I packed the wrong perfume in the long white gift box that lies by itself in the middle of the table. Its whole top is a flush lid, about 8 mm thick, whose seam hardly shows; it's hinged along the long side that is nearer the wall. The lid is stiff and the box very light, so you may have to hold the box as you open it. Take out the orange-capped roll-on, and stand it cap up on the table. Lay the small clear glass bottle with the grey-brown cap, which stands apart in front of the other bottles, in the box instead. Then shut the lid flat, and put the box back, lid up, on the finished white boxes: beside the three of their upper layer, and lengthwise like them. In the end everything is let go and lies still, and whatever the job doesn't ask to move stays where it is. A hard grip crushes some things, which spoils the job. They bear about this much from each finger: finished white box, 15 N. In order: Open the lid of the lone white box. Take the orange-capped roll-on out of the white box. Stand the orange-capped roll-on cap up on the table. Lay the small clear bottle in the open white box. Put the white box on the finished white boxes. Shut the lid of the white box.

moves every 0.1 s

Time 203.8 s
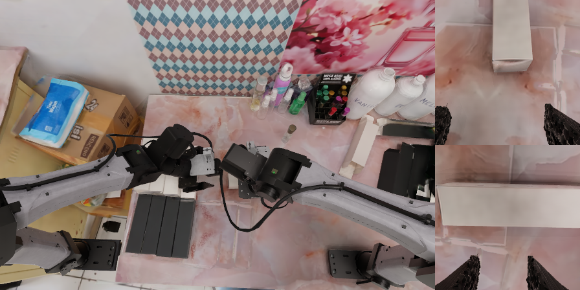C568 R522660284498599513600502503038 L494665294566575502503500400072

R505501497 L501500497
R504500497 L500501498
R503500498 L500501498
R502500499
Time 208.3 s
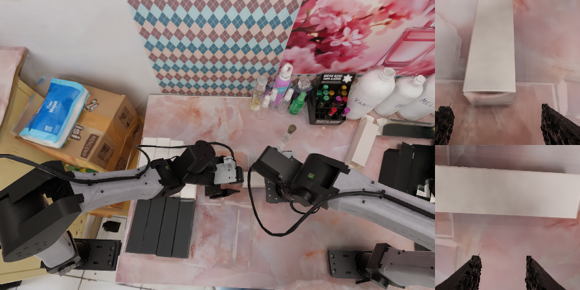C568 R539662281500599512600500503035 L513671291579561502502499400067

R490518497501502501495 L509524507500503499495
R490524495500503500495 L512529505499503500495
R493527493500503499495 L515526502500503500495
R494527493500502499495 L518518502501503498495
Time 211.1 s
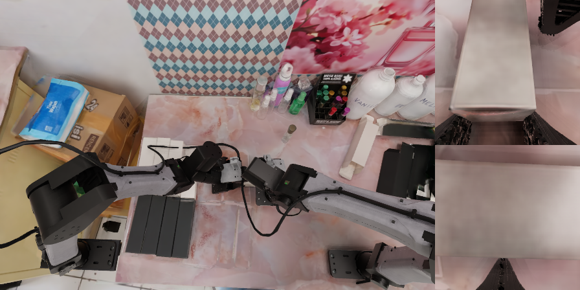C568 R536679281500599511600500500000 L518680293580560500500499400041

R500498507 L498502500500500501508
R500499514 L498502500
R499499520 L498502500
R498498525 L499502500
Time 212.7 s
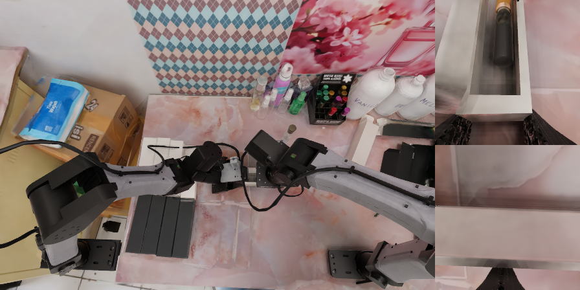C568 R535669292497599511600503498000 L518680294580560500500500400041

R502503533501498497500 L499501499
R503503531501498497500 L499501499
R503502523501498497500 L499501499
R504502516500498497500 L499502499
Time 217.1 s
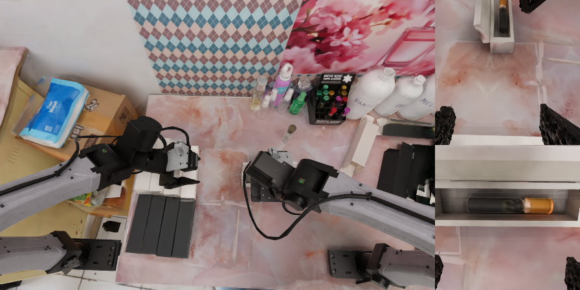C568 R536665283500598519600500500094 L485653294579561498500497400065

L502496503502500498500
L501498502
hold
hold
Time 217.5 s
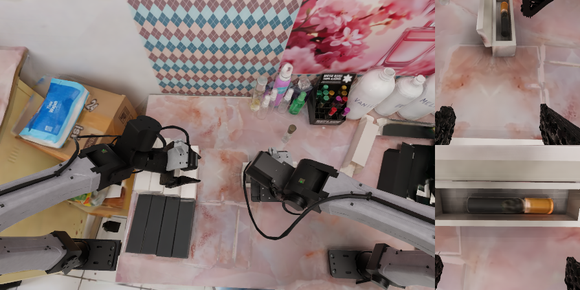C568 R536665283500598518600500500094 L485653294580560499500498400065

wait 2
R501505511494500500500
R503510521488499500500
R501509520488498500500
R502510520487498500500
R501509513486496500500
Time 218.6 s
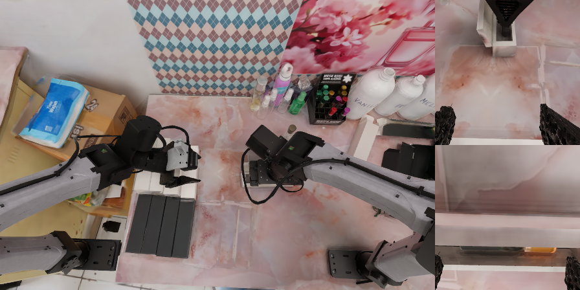C568 R537671292500600505600500502094 L485653294580560499500498400065

R502511500494499500500
R502512501495499500500
R501513502496500501500
R501514501497500501500
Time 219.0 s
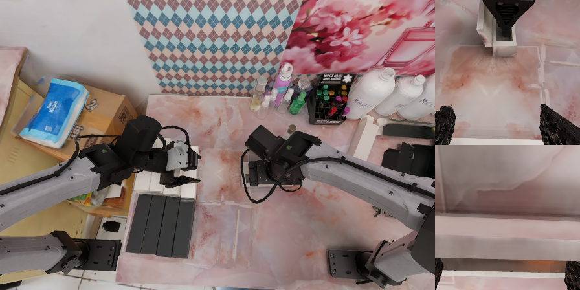C568 R536673292500600503600500502094 L485653294580560499500498400065

R502516501497500500500
R503517500496500500500
R503516500496500500500
R503513500496500500500
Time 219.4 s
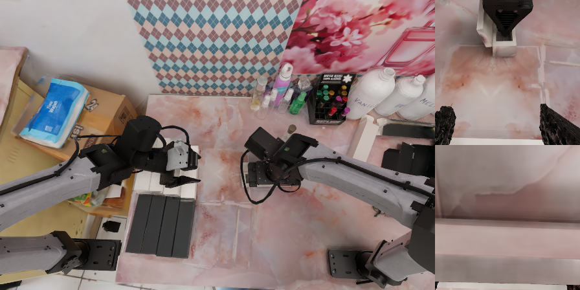C568 R536675292500600503600500502094 L485653294580560499500498400065

R503510500496500500500
R503508500496500500500
R503508500496500500500
R504508499496500500500
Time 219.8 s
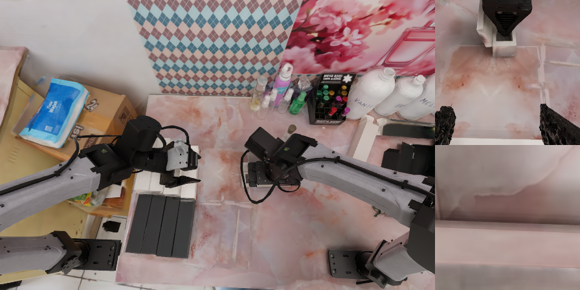C568 R536676292499600503600501502094 L485653294580560499500498400065

R503507499497500500500
R503507499
R503507500
R504507500
R504504500
R504501500
R503498500
R504495500
R504495500
R504494500
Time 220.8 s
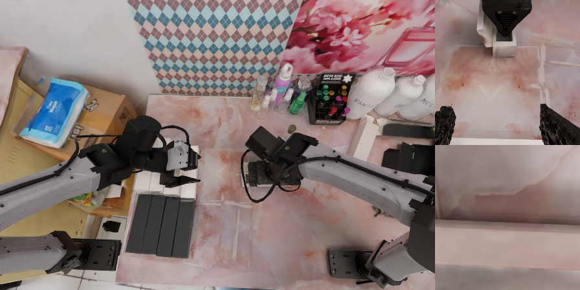C568 R536676292499600502600501502094 L485653295580560499500498400065

R504494499
R505494499
R505497500
R505499500
R505502499
R505505500
R505507500
R505507499
R505507499
R505507499
R505507499
R505507499
R505507500
R505507499
R505507499
R505504499
R505501499
R505498499
R505496500
R506495500
R506494499
R506494499
R507494500
R507497500
R507499499
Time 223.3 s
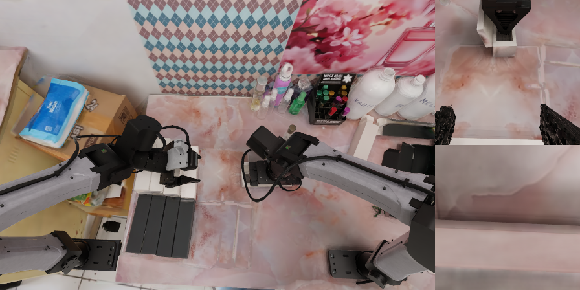C568 R537676292499600501600501503094 L485653295580560499500498400065

R506502499
R506505499
R506507499
R506507499
R506507499
R506506499
R506507499
R506507498
R506507498
R506507498
R506507498
R506503498
R506501498
R506498499
R506495499
R506495499
R507494499
R507494499
R508494499
R508497499
R508499499
R508502499
R508505499
R508507499
R508507499
R508507499
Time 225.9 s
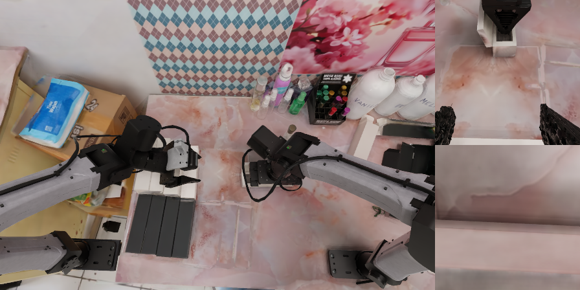C568 R537676292498600501600502503094 L485653295580560499500498400065

R508507499
R508507499
R508507499
R508507499
R508507499
R508507499
R508498499
R508489499
R508480499
R507471499
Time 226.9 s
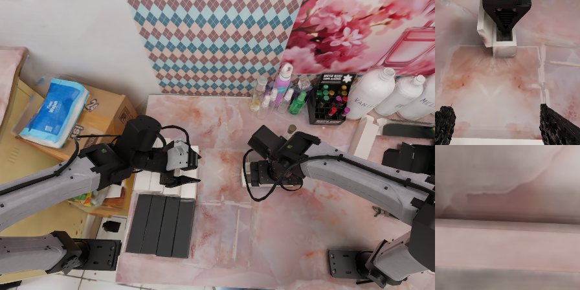C568 R538675292500600500600500502094 L485653295580560499500499400065

R505472500
R502474502
R502479501
R502481501
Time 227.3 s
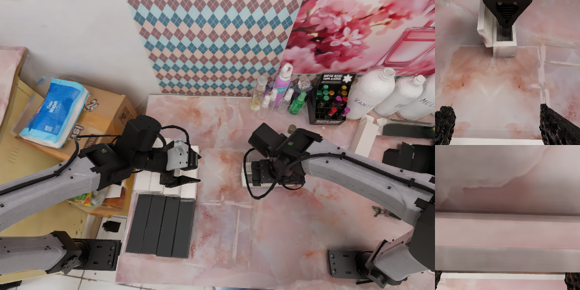C568 R539673291501600498600499502094 L485653295580560499500499400065

R501481502
R500481503
R500483503
R500489502
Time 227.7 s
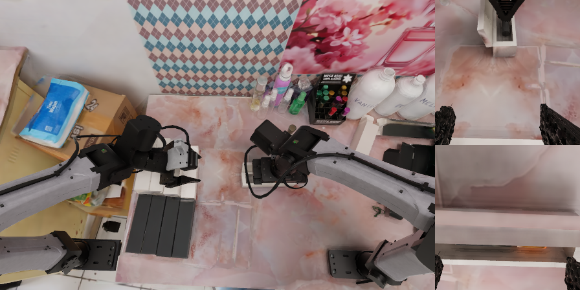C568 R539669292499600500600501502094 L485653295580560499500499400065

R502497500
R502501500
R501502500
hold
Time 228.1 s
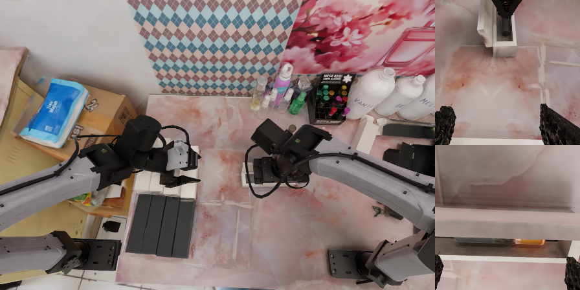C568 R539668292499600500600501502094 L485653295580560499500499400065

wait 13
R498505500
R497509500
R496512500
R497515499
R499515498
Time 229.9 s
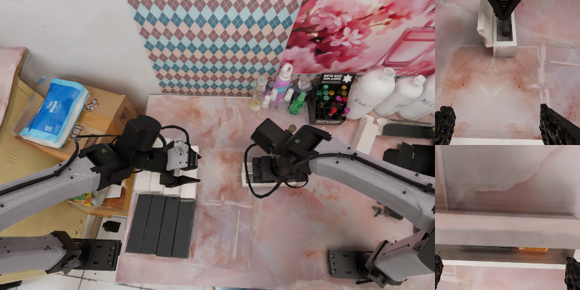C568 R538669293498600502600502502094 L485653295580560499500499400065

R500517498498501498500
R500517498498501498500
R501519497498500498500
R501519497498500498500
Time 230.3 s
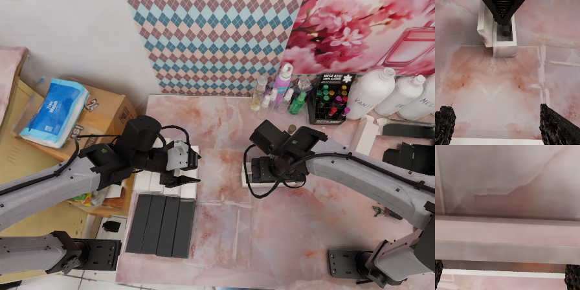C568 R538671293498600502600502502094 L485653295580560499500499400065

R501516497
R501513497
R501510497
R502510496
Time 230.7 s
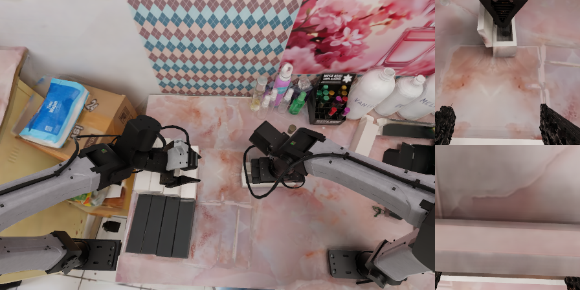C568 R538672294498600502600502502094 L485653295580560499500499400065

R502509496498501498500
R502510496498501498500
R501508497
R500506497
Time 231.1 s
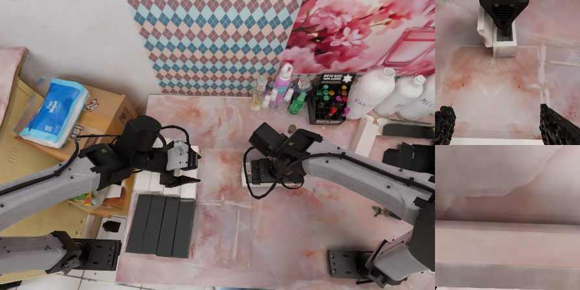C568 R538674293499600500600501502094 L485653295580560499500499400065

R500502499
hold
hold
hold
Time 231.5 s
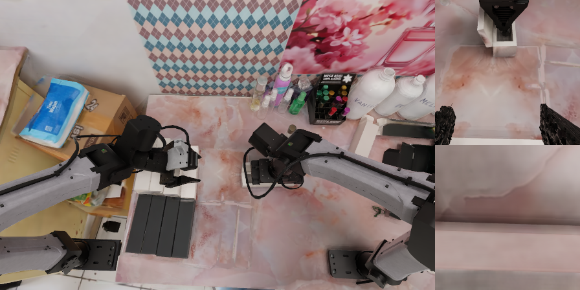C568 R539675293500600500600500502094 L485653295580560499500499400065

R499501499
R499503499
R499505498
R500506499
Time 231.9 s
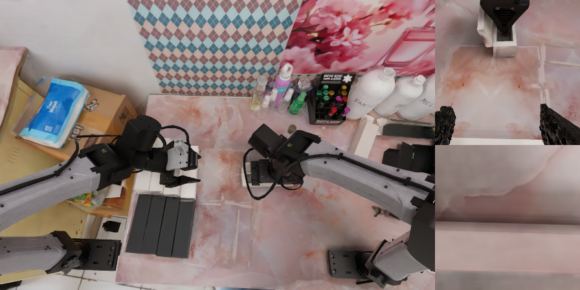C568 R538676293500600500600500502094 L485653295580560499500499400065

R500506499
R499506500
R499504500
R499503500
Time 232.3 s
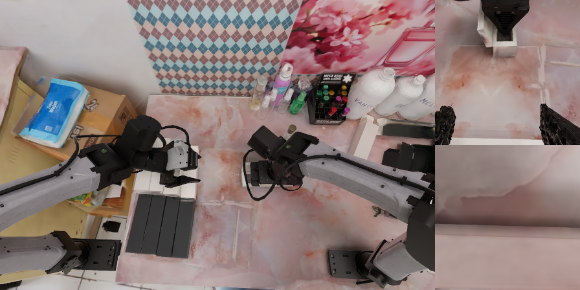C568 R538677292500600500600500502094 L485653295580560499500499400065

hold
hold
hold
R500501500499500500495
R500501500499500500495
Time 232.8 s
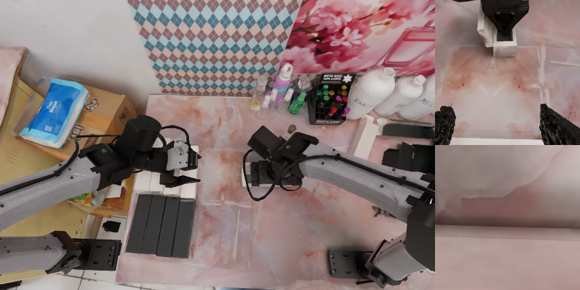C568 R538677292500600500600500501091 L485653295580560499500499400065

R500500500500500500491
R500499500500500500491
R500499500500500500492
R500499500500500500495
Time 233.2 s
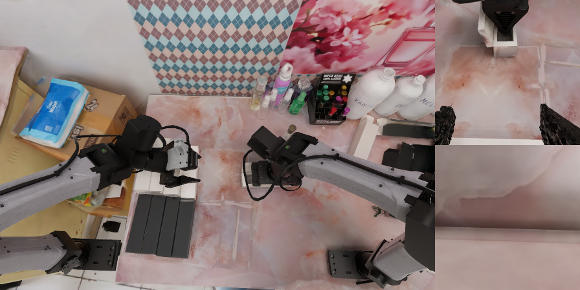C568 R538678292500600500600500502086 L485653295580560499500499400065

R500499500500500500495
R500489500500500500506
R500480500
R500470500
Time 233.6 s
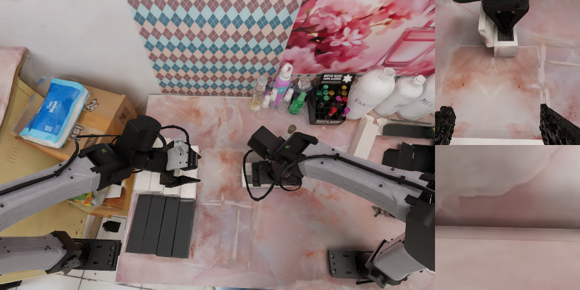C568 R539677292501600499600499501086 L485653295580560499500499400065

R499462501
R507458502501495501500
R516456501501490501500
R529456502501482502500
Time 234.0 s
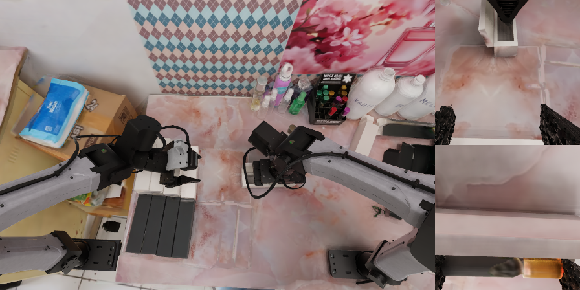C568 R540670291501600498600499506086 L485653295580560499500499400065

R536457505502476502500
R540465508502473502500
R541475507501470501500
R540487506499468499500
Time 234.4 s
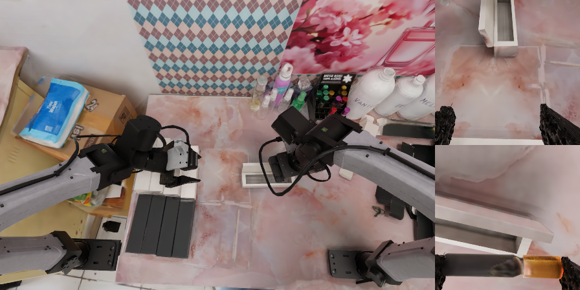C568 R550662295499600500596501528086 L485653295580560499500499400065

R539494507499467499500
R537496508500467500500
R536496509501466501500
R533496512502466502500
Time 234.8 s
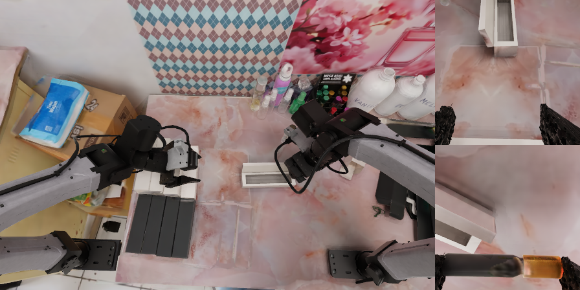C568 R562664298502600496585500553086 L485653295580560499500499400065

R531497514503466502500
R528502514503466503500
R526506514504466503500
R524511514504467503500
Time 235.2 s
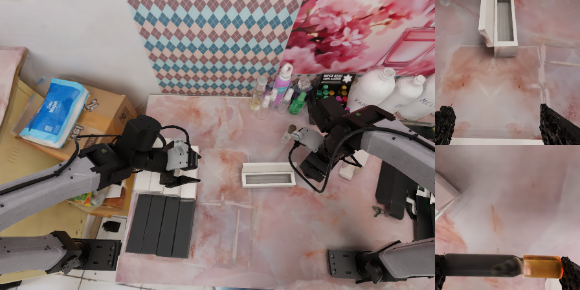C568 R571667301502600495566502575086 L485653295580560499500499400065

R522515513504467503500
R519519513504469503500
R516522512504472502500
R510523510503478502500
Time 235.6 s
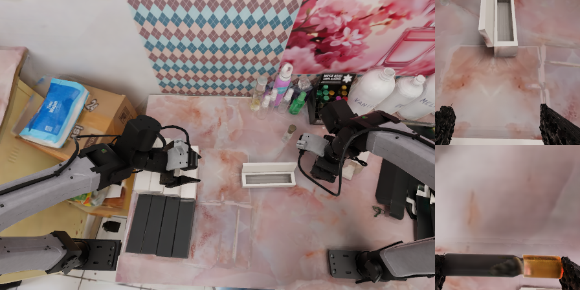C568 R577674302501600497545502589086 L485653295580560499500499400065

R506524509503484502500
R503516508503490502500
R502507508503494502500
R502501507503496502500
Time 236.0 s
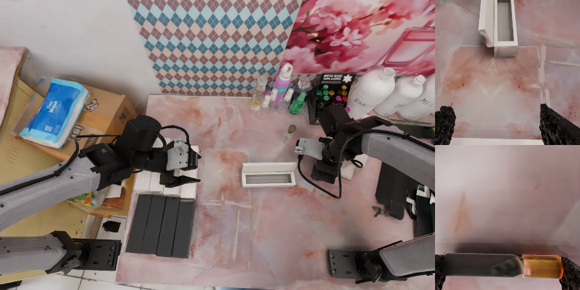C568 R578679303501600498536501593086 L485653295580560499500499400065

R502500506502498501500
R503500504
R503500503500499501514
R503500502500499501509
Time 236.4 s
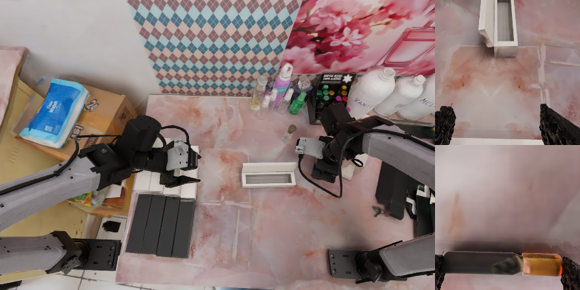C568 R578679304501600499535500594091 L485653295580560499500499400065

R501500501500499501506
hold
hold
hold
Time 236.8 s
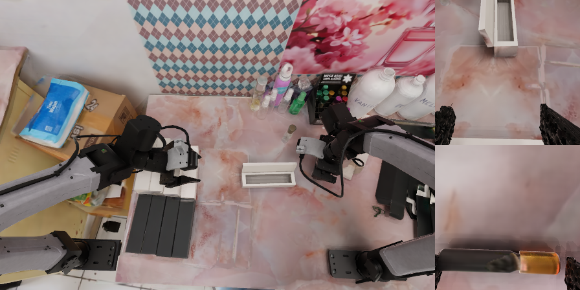C568 R579679305501600500534500594094 L485653295580560499500499400065

R500494500
R500488500
R500482500
R500476500
R499477501501523500495
R499480501501545500495
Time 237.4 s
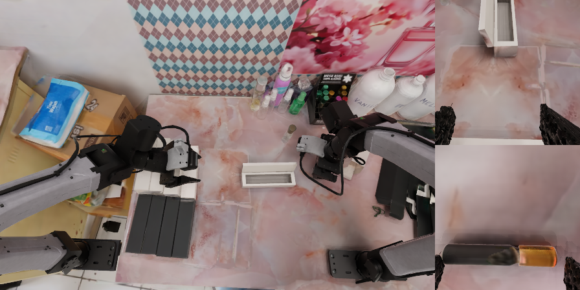C568 R579677304501600498541501591091 L485653295580560499500499400065

R500483500501565500491
R500484501502575500491
R499485502503580500491
R499485502503582500491
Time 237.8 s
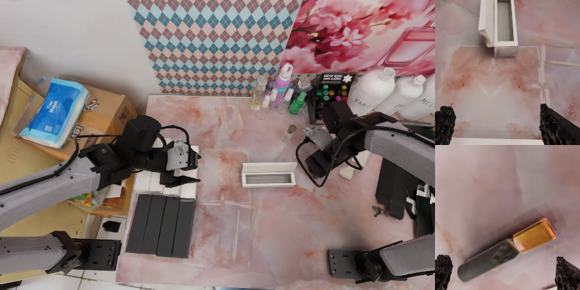C568 R579677304501600497588500547078 L485653295580560499500499400065

R499485503503584500491
R499485503503585500491
R499485502497563501491
R499486502491540503491
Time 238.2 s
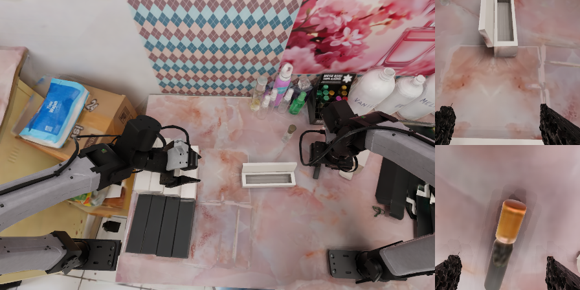C568 R579676305500600497598499480064 L485653295580560499500499400065

R499488502486522505491
R499494497481512506491
R498497490478507507491
R498495487477504507491
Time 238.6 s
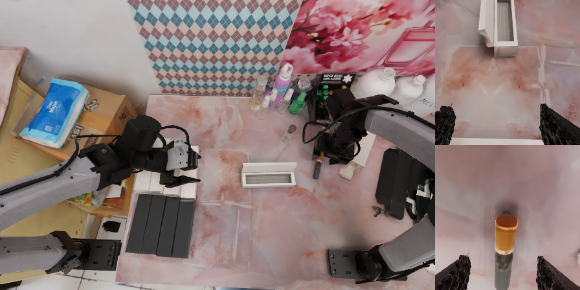C568 R580676308494598483595500467051 L485653295580560499500499400065

R497493487483503506492
R497492487488501504500
R496491487492500503500
R496491490494500502500
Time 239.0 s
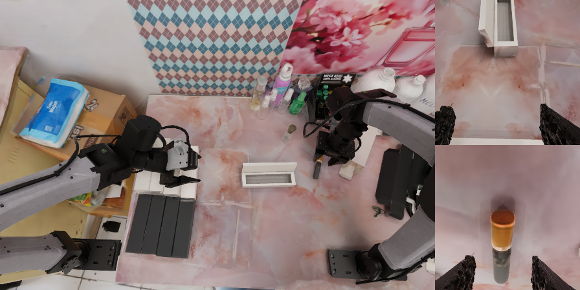C568 R580676306491596475594500466045 L485653295580560499500499400065

R497492493495501502500
R497492494496501501500
R498494495497501501500
R499497495
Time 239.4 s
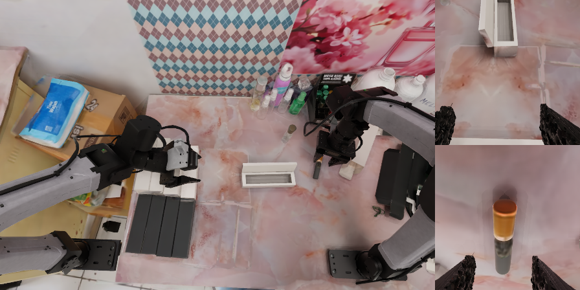C568 R579674305490595472594500466045 L485653295580560499500499400065

R499498497
hold
hold
hold
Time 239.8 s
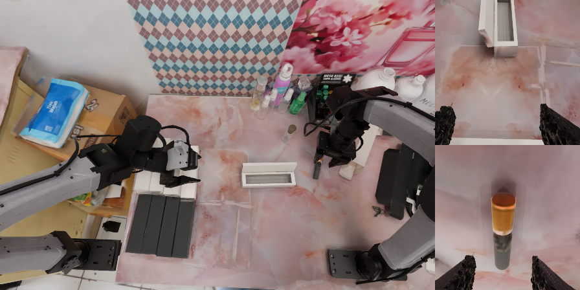C568 R579674304489595471594500466045 L485653295580560499500499400065

hold
R499509499
R498518498500503500500
R498523498500503500495
R498527498500502500495
R498521499501502500492
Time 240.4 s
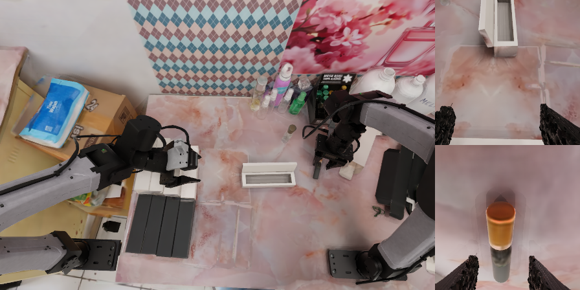C568 R579678303489595469594500465039 L485653295580560499500499400065

R498514501502501500495
R499510501
R499508500
R499508499
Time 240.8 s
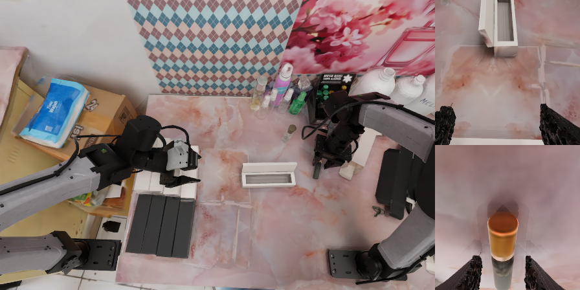C568 R579679304489595471594500465035 L485653295580560499500499400065

R499508498
R499506499500501499495
R500504500501501500495
R500502500501501500490
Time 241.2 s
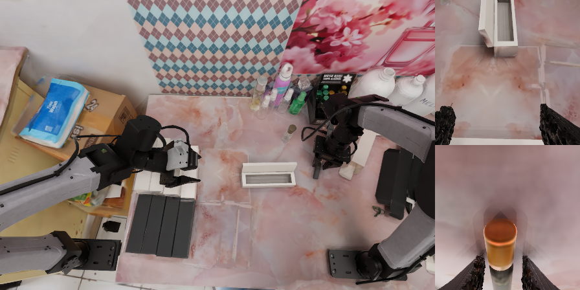C568 R579681304489595471593500463029 L485653295580560499500499400065

R500501500500500500490
R499500500500500500490
R500500500500500500490
R500500500500500500490
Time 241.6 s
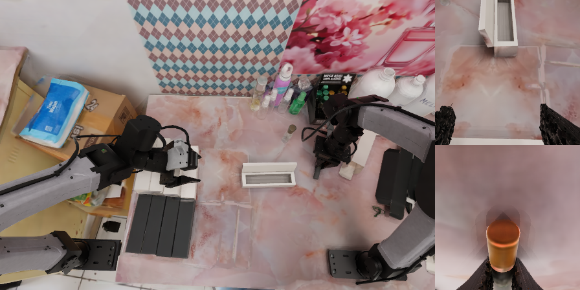C568 R579681304489595471593500463016 L485653295580560499500499400065

R500500500500500500493
R500500500500500500495
R500500500500500500495
R501487504508498499505
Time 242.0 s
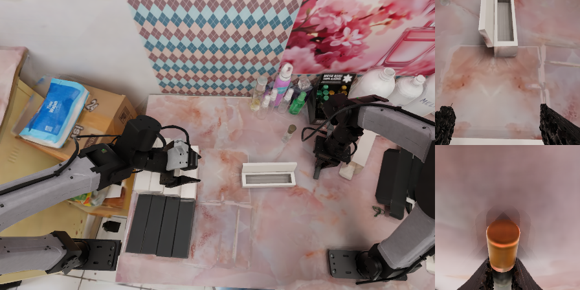C568 R579681304489595471593500463016 L485653295580560499500499400065

R501475508516496498500
R503470513523495497500
R502467520528493496500
R504470526531493494500
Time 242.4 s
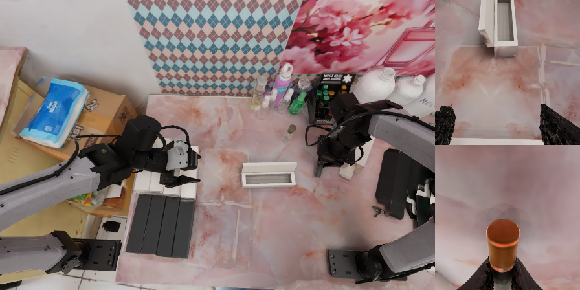C568 R579675305490599487594506466016 L485653295580560499500499400065

R505475527531492493500
R506477528531492493500
R506475531532492493500
R505473534533491493500
